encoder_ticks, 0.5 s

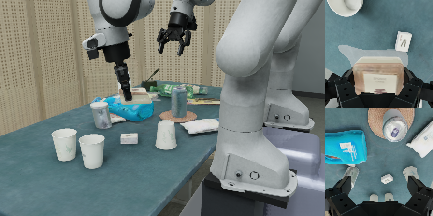R joints -4 -24 14 -150 40 127 36, 399 -94 273, 6 44 -90, -100 10 -1, 85. L joints 5 -20 3 -155 -7 125 -73, 344 271 192, -15 -14 -98, 65 -76 1, 67. Camera -196 990 428, 48 -83 -30, -86 -50 0
2006,1770,2208,341,2503,3493,2452,85,2100,1819,2079,285,1966,3473,1213,67

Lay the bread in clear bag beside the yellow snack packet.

2012,1724,2248,345,2506,3487,2576,85,2069,1821,2012,342,1914,3433,1048,67
